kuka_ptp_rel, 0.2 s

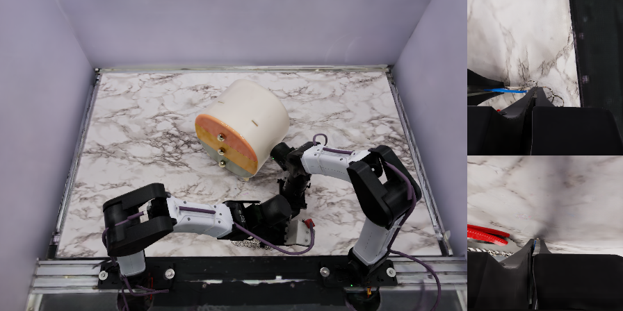R joints 34 103 55 -49 -16 41, 155 -113 12, -26 17 -95, -16 -98 -13, 3. L joints -75 101 52 2 12 22, 94 -104 33, -2 -70 -72, -98 15 -12, 3. Camera -164 38 965, 49 0 -87, -1 -100 0

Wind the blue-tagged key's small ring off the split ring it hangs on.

R: PTP_REL {A1 -0.31, A2 -0.66, A3 -0.92, A4 0.80, A5 -0.33, A6 -0.37}
R: GRIP(0.0)
L: PTP_REL {A1 0.42, A2 -0.27, A3 -2.79, A4 4.89, A5 1.11, A6 -0.31}
L: GRIP(0.0)
